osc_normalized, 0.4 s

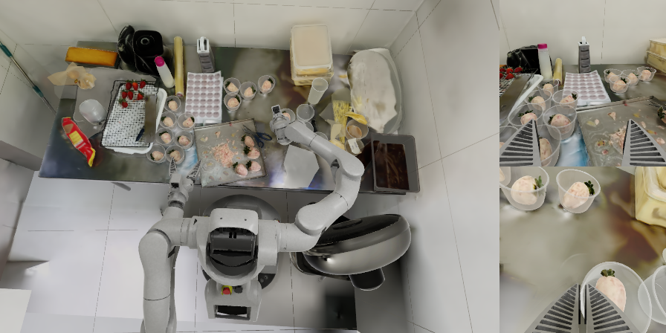R 653 -178 48, 61 -3 -80, 26 -94 23, 7. L 340 260 177, 93 1 -37, 0 -100 -2, 119. Camera -40 -36 1334, 30 0 -95, 5 -100 2

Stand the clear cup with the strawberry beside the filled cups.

[0.034, 0.019, 0.112, 0.004, 0.003, -0.001, 0.92, 0.000, 0.000, 0.000, 0.000, 0.000, 0.000, -0.99]
